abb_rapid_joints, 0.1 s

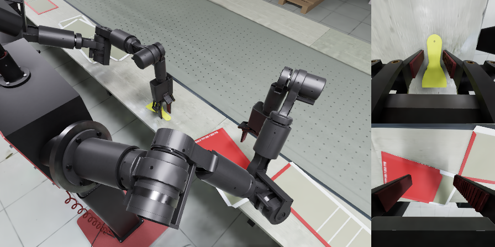R joints -70 60 126 -112 46 143 15, 439 -436 120, 1 0 -100, 2 -100 0, 86. L joints 15 97 -32 -68 -62 97 6, 366 3 14, 0 0 -100, -100 7 0, 44. Camera -74 -587 893, 42 43 -80, 71 -70 0
T_ROB_R: MoveAbsJ [-70.3,60.3,126.1,-112.0,45.5,142.7,15.2], vmax, fine, tool0;
T_ROB_R: g_MoveTo 85.6;
T_ROB_L: MoveAbsJ [15.1,97.4,-32.0,-67.8,-61.7,96.9,5.8], vmax, fine, tool0;
T_ROB_L: g_MoveTo 43.9;

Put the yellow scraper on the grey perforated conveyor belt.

T_ROB_L: MoveAbsJ [15.1,97.3,-32.1,-67.9,-61.8,97.0,5.3], vmax, fine, tool0;
T_ROB_L: g_MoveTo 39.8;
